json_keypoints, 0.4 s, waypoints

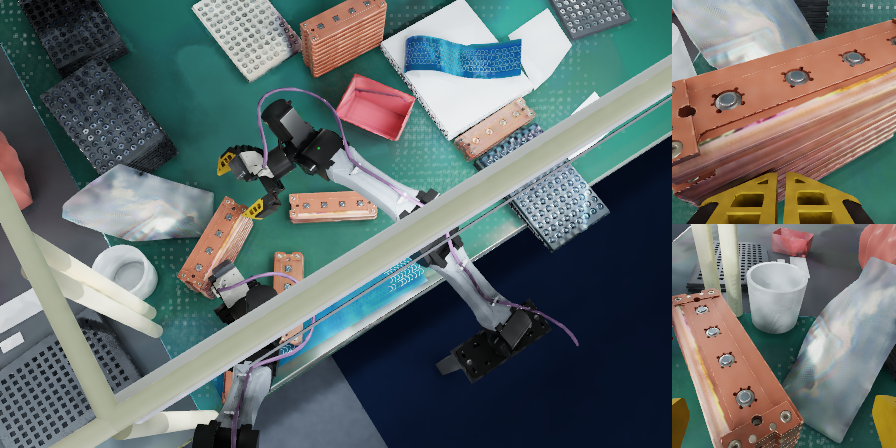R 529 15 169, 5 95 -32, 99 -2 11, 92. L 406 122 101, 90 9 -42, 9 -100 -1, 0. Camera 58 72 1349, 25 -16 -96, -53 -85 0
{"right": {"points": [522.6, -98.9, 206.8, 473.3, 15.7, 162.5, 584.6, 13.6, 174.6]}, "left": {"points": [297.6, 111.8, 152.1, 406.8, 112.4, 101.3, 405.0, 132.3, 101.6]}}

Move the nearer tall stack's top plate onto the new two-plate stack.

{"right": {"points": [512.2, -82.8, 192.6, 455.0, 29.0, 150.1, 567.7, 32.0, 156.2]}, "left": {"points": [300.6, 114.9, 152.2, 409.7, 114.6, 101.3, 408.0, 134.6, 101.5]}}
